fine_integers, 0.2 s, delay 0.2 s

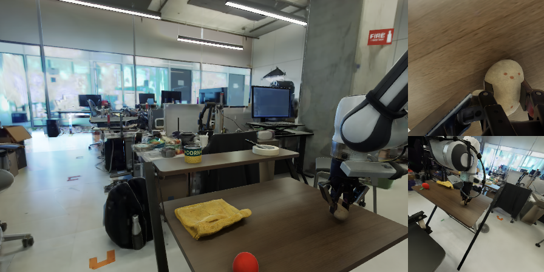R 628 -104 29, 1 0 -100, 40 91 0, 32. Camera 262 514 355, 90 -40 -17, -40 -92 2
62815,-10362,2907,6462,30614,-5,3152

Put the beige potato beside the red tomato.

61057,-3630,8780,4952,31060,72,40
